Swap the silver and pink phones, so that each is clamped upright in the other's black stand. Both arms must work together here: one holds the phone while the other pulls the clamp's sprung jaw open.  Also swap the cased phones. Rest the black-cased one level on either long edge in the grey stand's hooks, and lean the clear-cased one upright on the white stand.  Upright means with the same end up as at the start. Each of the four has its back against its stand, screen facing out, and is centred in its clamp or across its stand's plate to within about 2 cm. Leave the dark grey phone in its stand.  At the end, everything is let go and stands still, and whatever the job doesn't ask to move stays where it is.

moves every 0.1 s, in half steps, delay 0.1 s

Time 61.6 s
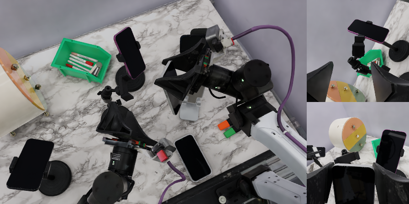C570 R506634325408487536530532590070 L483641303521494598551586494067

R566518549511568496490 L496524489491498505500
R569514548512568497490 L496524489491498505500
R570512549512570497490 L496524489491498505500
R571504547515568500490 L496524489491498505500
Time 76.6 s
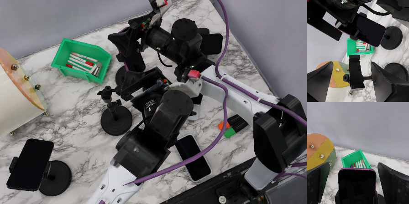C570 R477642361419495558553532578089 L492638323487533593559578481067

R488544508490502493500
R497540503492502494500
R499538502492502494500 L504502500
R499538502492502494500
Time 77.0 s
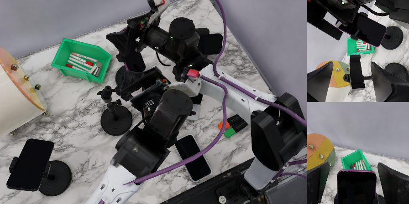C570 R476642362419495558554532578089 L491638323486533593559578481067

R499538502492502494500
R497538501492502494500
R499538502492502494500
R499538502492502494500
R499536502492502494500
R497536501492502494500
R498534499493500497500
R498530499495500498500
R501520498
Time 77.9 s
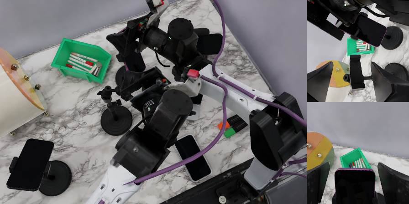C570 R476645362419498559555533577089 L491638323486533593560578482067

R500506500
R500494500
R500492500
R500492500
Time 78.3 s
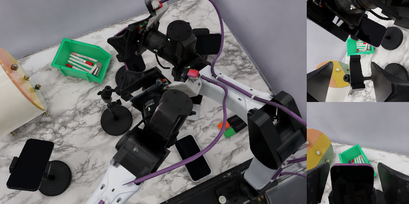C570 R476648362419500559555534576089 L492638323486532594560578482067

R500492500
R500492500
R500492500
R500492500
R500494500
R500494500
R500494500
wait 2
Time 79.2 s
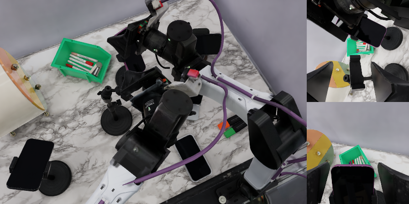C570 R476647362419499559555534577089 L492638323486533594560578482067

hold
R500498500500500500460
R500498500500500500460
R500498500500500500460
R500498500500500500460
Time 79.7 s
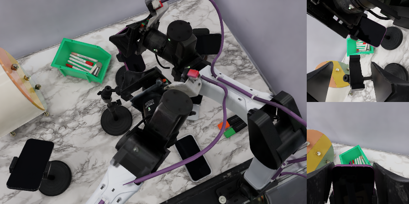C570 R476647362419499559555534577071 L492638323486533594560578481067

R500498500500500500460
R500498500500500500460
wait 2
R499498497500490500490
R495498496500480500490
R496500494498472499490
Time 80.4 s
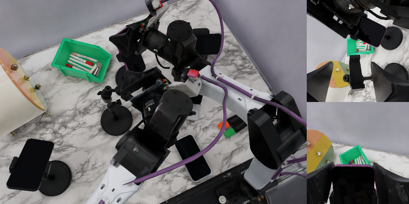C570 R476647362419499558554534577071 L492638323486533594560578481067

R496502489498464499490
R498502490498462499490
R500502491498462499490
R501502492496462498490
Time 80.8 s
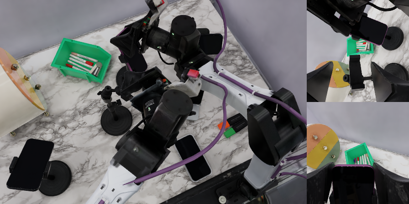C570 R476647361411499546543534584071 L492638323486533594560578481067

R501502492496462498490
R502502490496462498490
R505502489496462498490
R506502487496462498490
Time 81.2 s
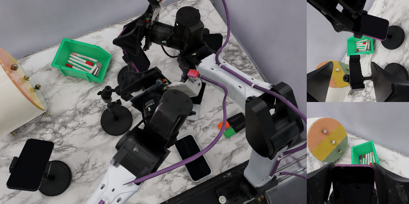C570 R477647361405498532530534589071 L492638323486533594560578481067

R506502487496464498490
R507500488496464500490
R507500488496464500490
R509500489496462498490
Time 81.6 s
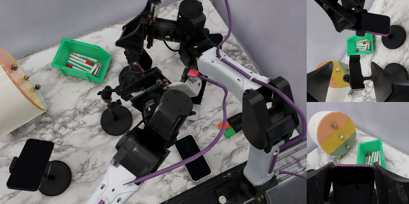C570 R477647360401498517515534593071 L492638323486533594560578481067

R511500490496464498490
R513500490496464498490
R513500490496466498490
R511498494496472498490
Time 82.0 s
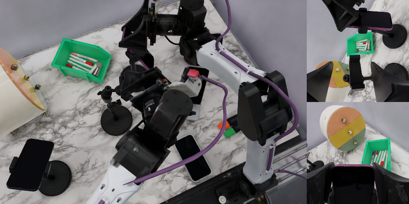C570 R478647359400497499498534594071 L492638323486533594560578481067

R511498500496478498490
R507498499498486499490
R506496496500492500490
R506496496
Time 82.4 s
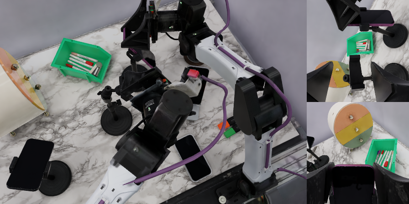C570 R478647359400497492491534594071 L492638323486533594560578481067

R505496498
R505496498
R505496498
R505496498
R505496498
R505496498
R505496498
R504496500
R502496501
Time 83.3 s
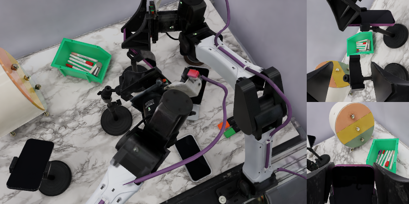C570 R479647358401497490490534594071 L492638323486533594560578481067

R501496503
R501496503
R500496504
R501496503
R501496503
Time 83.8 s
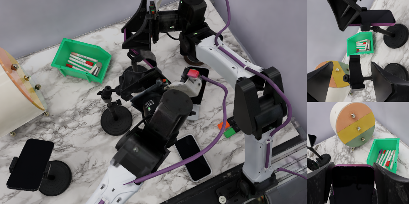C570 R479647358401497490489534593071 L492638323486533594560578481067

R500496504
R500496504
R499496502
R499496502
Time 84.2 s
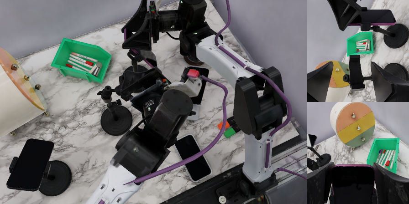C570 R479647358401497490489534593071 L492638323486533594560578481067

R500496500
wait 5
L505502519503500497481
L512504538504502495481
L521516557506502496485
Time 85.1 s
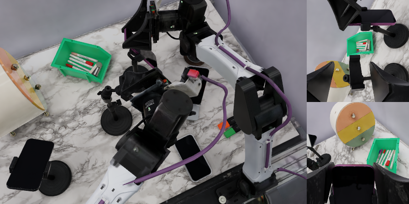C570 R479647358401497490489534593071 L492638323487533594560578481056

L527526573
L526526575506500496500
L523520571506500496500
L511524555506502496500
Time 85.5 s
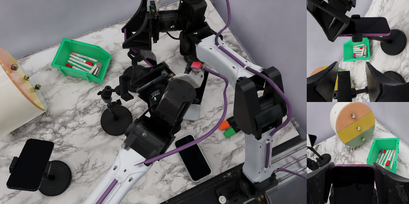C570 R479647358401497490489534593071 L496647334486533593559578481049

L499528541503502497500
L492530529501502498500
L486534527
L487542525
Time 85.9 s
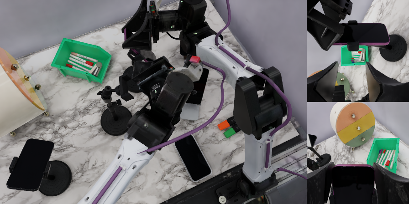C570 R479647358401497490489534593071 L495649338487532594560578482049

L493538521
L494532519499500502500
L493524516
L494520513
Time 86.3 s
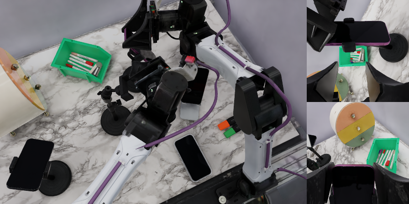C570 R479647358401497490489534593071 L493653340487533594560578481049

L497504507
L500486504503500499500
L503484503
L503484503
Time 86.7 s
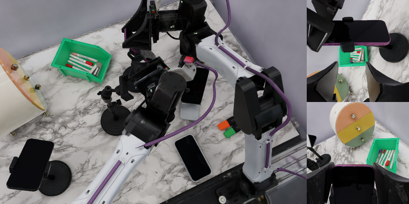C570 R479647358401497490490534593071 L492654340486533593559578481049

L503484503
L503484503
L503484503
L503486503
L501496503
L500504500
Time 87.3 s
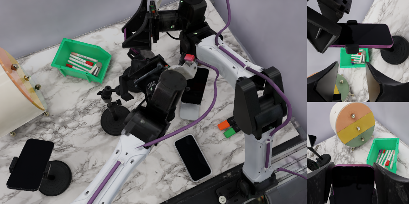C570 R479647358401497490490534593071 L493651341487531594560578483049

L500510500
L500510500
L500508500
L500506500
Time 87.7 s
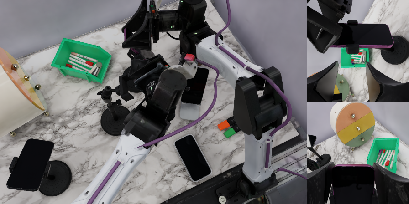C570 R479647358401497490490534593071 L493652340487532594560578482049

L500504500
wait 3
L498508514498502499500
L495514526497502501500
L494514528
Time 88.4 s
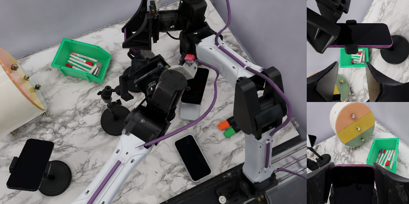C570 R479647358401497490490534593071 L493653342487532594560578482049

L490514528
L488508523
L492498523
L495494517
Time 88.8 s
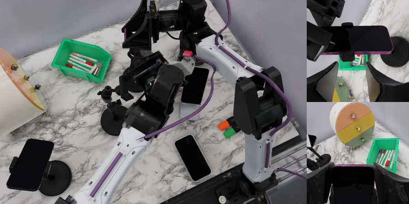C570 R479647358401497490490534593071 L492656345487533593559578480049

L495496517
L493498516
L494498515
L495496507
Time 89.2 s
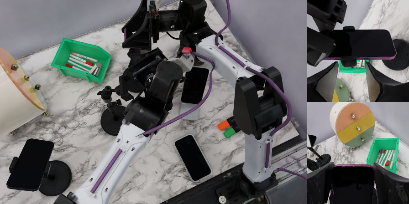C570 R479647358401497490490534593071 L492655348487533594559578481049

L498492499501500498500
L502490496
L502490496
L499490497
L499490497
L499490497
L499490497
L499490497
L499490497
L499490497
L499490497
L499492497
L499492497
L499492497
L499492497
L499492497
L499492497
L499492497
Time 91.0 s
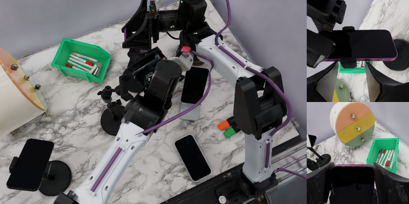C570 R479647358401497490490534593071 L491656348487533593559578480049

L500494500
hold
hold
hold
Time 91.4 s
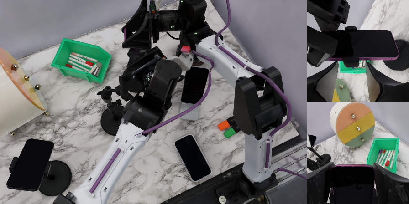C570 R479647358401497490490534593071 L491655348487533594559578481049

hold
L500502500501500498460
L500502500501500498460
L500502500501500498463
L502502501500500500476
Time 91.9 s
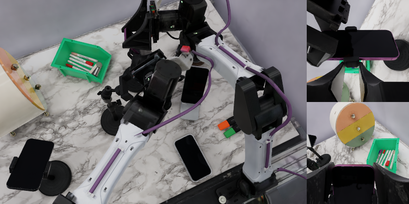C570 R479647358401497490489534593071 L491654348487533594560578481025

L500502500500500500476
L500502500500500500476
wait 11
R503502519504508502490 L504492495
R508504536508516501490 L509484489
R513506556512524503490 L512476483502500501490
R516506568514530504490 L513468480
R517506571515530505490 L512468479
R521508581517534505490 L515460472504500502490
R524508589520538504490 L517454466
R525508596522542505490 L519450462506498501490
